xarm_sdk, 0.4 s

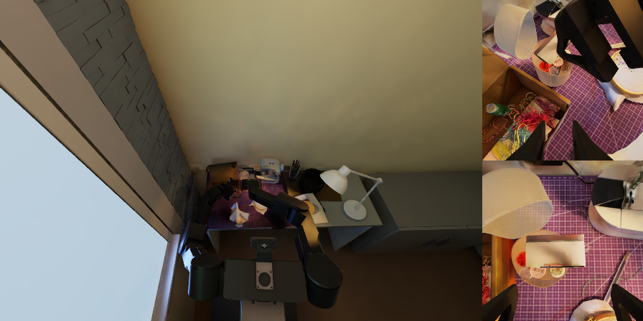R 591 31 111, 56 3 -83, 6 -100 1, 79. L 529 148 130, 52 -57 -64, -74 -67 0, 23. Camera -95 61 1216, 63 3 -78, 3 -100 -2
right.set_servo_cartesian([591.5, 31.4, 110.5, 179.4, -34.1, 4.0])
right.set_gripper_position(674)
left.set_servo_cartesian([529.4, 148.0, 130.3, -179.8, -50.2, -48.2])
left.set_gripper_position(197)

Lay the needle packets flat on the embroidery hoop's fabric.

right.set_servo_cartesian([602.9, 36.5, 105.5, 179.6, -34.1, 3.8])
right.set_gripper_position(684)
left.set_servo_cartesian([529.1, 149.9, 130.3, -180.1, -49.8, -47.6])
left.set_gripper_position(195)
